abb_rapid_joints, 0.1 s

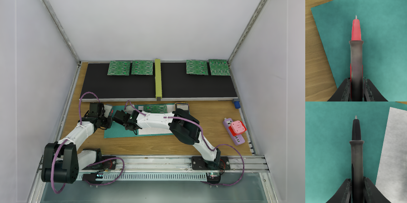R joints 69 127 95 -41 26 49, 239 123 41, 50 9 -86, 27 -96 6, 12. L joints -3 65 23 -20 6 11, 247 275 34, 47 -12 -87, -26 -96 -1, 12. Camera -164 7 950, 51 0 -86, 0 -100 0
T_ROB_R: MoveAbsJ [69.5,127.2,95.0,-40.7,26.2,49.0], vmax, fine, tool0;
T_ROB_R: g_MoveTo 12.1;
T_ROB_L: MoveAbsJ [-2.6,64.8,23.5,-20.1,5.5,11.1], vmax, fine, tool0;
T_ROB_L: g_MoveTo 11.9;

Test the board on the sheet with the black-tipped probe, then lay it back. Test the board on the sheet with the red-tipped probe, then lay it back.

T_ROB_R: MoveAbsJ [69.3,127.5,93.7,-34.4,27.3,47.8], vmax, fine, tool0;
T_ROB_R: g_MoveTo 0.0;
T_ROB_L: MoveAbsJ [-2.6,65.8,23.2,-14.3,6.9,10.8], vmax, fine, tool0;
T_ROB_L: g_MoveTo 0.0;
